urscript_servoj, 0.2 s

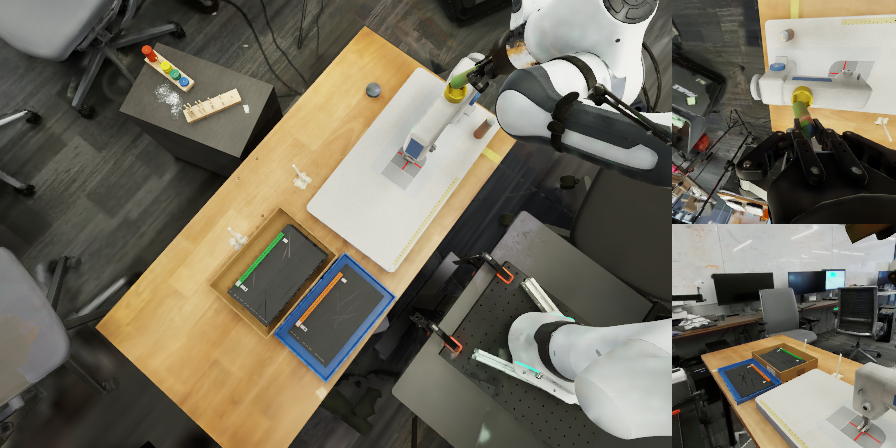R joints -24 0 -7 -131 0 152 -34, 522 -306 338, 31 -18 -93, -2 98 -20, 25. Camera 454 226 1007, 12 -14 -98, -76 -65 0
servoj([-0.4113, -0.0058, -0.1202, -2.2890, -0.0042, 2.6573, -0.5887])
rq_move(184)

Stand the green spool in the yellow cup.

servoj([-0.4124, -0.0105, -0.1213, -2.3183, -0.0036, 2.6820, -0.5923])
rq_move(255)
